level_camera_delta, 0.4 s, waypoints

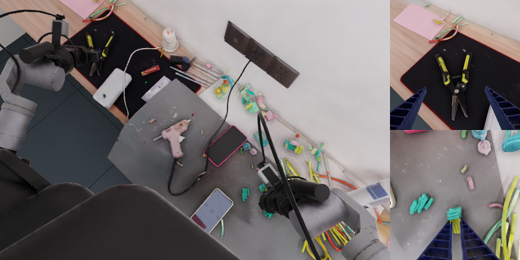R 232 827 64, -19 94 28, 83 0 56, 14. L -398 752 555, 8 62 78, 99 0 -11, 103. Camera 847, 0 95 31, 100 0 0

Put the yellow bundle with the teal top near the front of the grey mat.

R500502500500500500533 L500500500500500500501
